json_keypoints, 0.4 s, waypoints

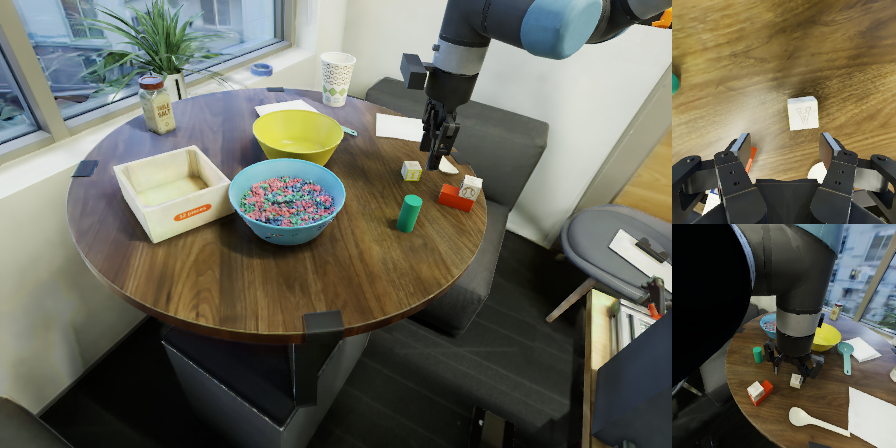R 507 -82 67, -1 0 -100, 55 -84 0, 60. Camera 352 516 392, 36 -66 -66, -83 -56 10
{"arm": {"points": [508.2, -81.8, 187.0, 485.2, -48.4, 67.1, 529.4, -115.5, 66.8]}}

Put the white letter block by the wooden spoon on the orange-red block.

{"arm": {"points": [534.3, -84.9, 177.6, 508.3, -54.1, 57.7, 559.0, -116.5, 57.6]}}
